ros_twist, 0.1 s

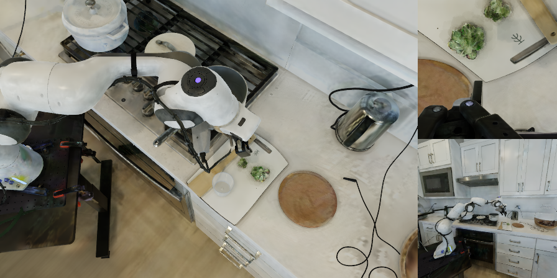R 831 -148 162, 39 1 -92, 3 100 3, 66. Camera 664 -519 955, 6 44 -90, 99 -13 0

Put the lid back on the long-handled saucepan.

twist: {linear: {x: -0.047, y: 0.122, z: 0.056}, angular: {x: 0.08, y: 0.12, z: -0.16}}
gripper: {position: 0.050}
